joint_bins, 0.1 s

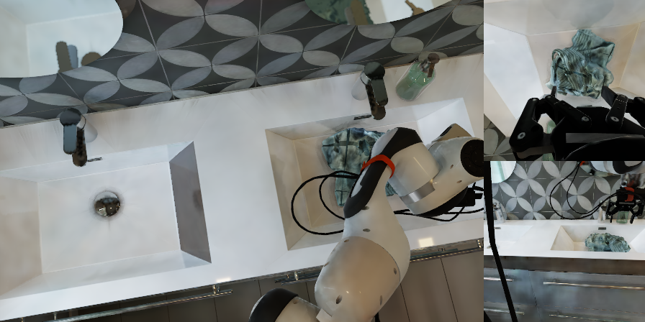R joints -2 29 -30 -98 30 129 -55, 632 -302 198, 19 6 -98, -18 98 2, 88. Camera 294 74 1375, 25 3 -97, 12 -99 0

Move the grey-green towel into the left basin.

128 130 128 130 127 126 128 255
